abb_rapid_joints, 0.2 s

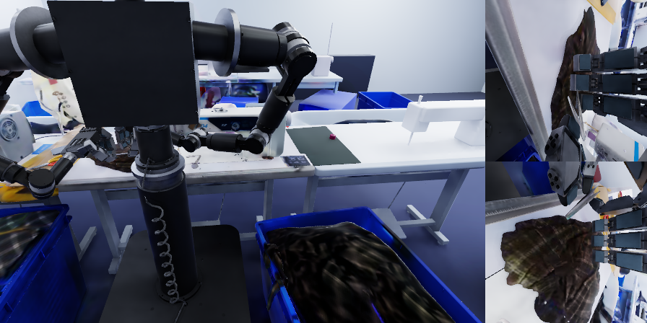R joints 114 -91 -135 -56 7 -18 6, 256 192 98, 1 24 -97, -92 -37 -10, 65, tips -112 -58 135, -124 -131 137, -99 -150 136, -75 -168 128. L joints -62 -46 -28 99 121 -90 43, 240 255 85, 21 -41 -89, 95 32 8, 10, tips -112 71 127, -94 93 121, -62 101 116, -42 122 111. Camera -812 -185 621, 87 -10 -49, -11 -99 0
T_ROB_R: MoveAbsJ [114.0,-91.0,-135.2,-56.4,6.7,-18.3,5.7], vmax, fine, tool0;
T_ROB_R: g_MoveTo 64.8;
T_ROB_R: Set_thumb [-112.1,-58.5,135.2];
T_ROB_R: Set_index [-124.1,-130.7,136.7];
T_ROB_R: Set_middle [-99.4,-150.1,136.1];
T_ROB_R: Set_ring [-74.8,-168.1,128.2];
T_ROB_L: MoveAbsJ [-62.1,-46.2,-27.8,99.1,121.0,-89.6,42.7], vmax, fine, tool0;
T_ROB_L: g_MoveTo 9.6;
T_ROB_L: Set_thumb [-111.6,70.7,126.7];
T_ROB_L: Set_index [-93.6,93.0,120.5];
T_ROB_L: Set_middle [-62.5,100.8,115.8];
T_ROB_L: Set_ring [-42.3,121.8,110.6];

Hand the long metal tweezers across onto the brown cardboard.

T_ROB_R: MoveAbsJ [113.7,-88.2,-135.4,-62.8,7.7,-14.1,6.3], vmax, fine, tool0;
T_ROB_R: g_MoveTo 90.5;
T_ROB_R: Set_thumb [-112.2,-51.0,139.5];
T_ROB_R: Set_index [-141.5,-151.1,136.3];
T_ROB_R: Set_middle [-116.5,-171.7,135.8];
T_ROB_R: Set_ring [-90.6,-189.5,127.7];
T_ROB_L: g_MoveTo 8.5;
T_ROB_L: Set_thumb [-111.7,70.5,126.9];
T_ROB_L: Set_index [-93.7,93.3,121.3];
T_ROB_L: Set_middle [-63.1,101.6,116.3];
T_ROB_L: Set_ring [-42.4,122.1,110.8];
